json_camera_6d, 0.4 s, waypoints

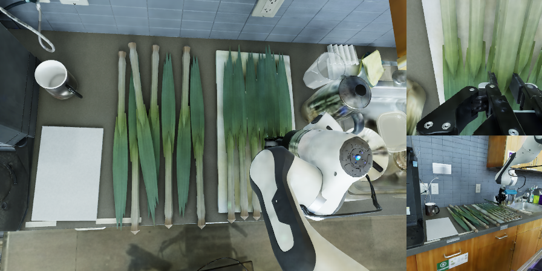R 212 15 822, -15 -7 99, -99 1 -15, 23. Camera 998, 14 -18 -97
{"arm": {"position": [0.212, 0.015, 0.822], "rotation": [-0.005, 0.997, 0.072, -0.988, 0.007, -0.153], "gripper": 0.023}}

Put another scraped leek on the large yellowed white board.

{"arm": {"position": [0.249, 0.005, 0.838], "rotation": [-0.015, 0.997, 0.070, -0.990, -0.005, -0.144], "gripper": 0.000}}
